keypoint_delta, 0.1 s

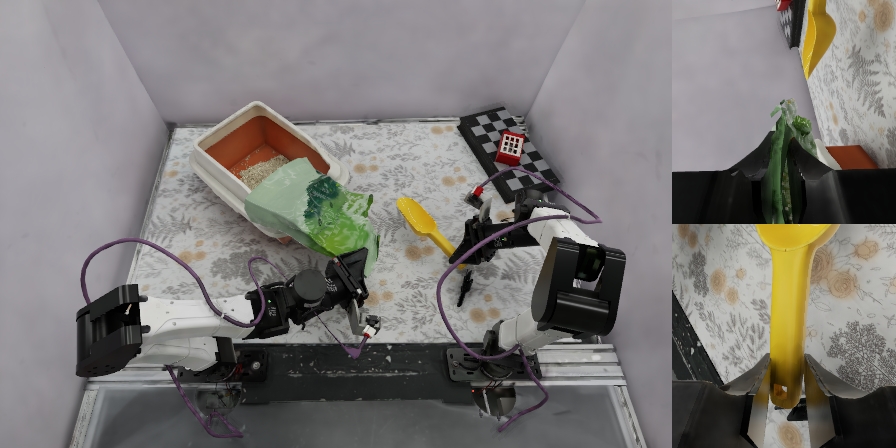R 267 869 425, -77 60 22, 58 53 62, 25. L 41 754 370, 81 24 53, -22 97 -10, 8. Camera 957, -2 86 51, 100 2 0

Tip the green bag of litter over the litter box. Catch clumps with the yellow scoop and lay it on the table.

R500500500515514515485487484 L507501498503499494501515491
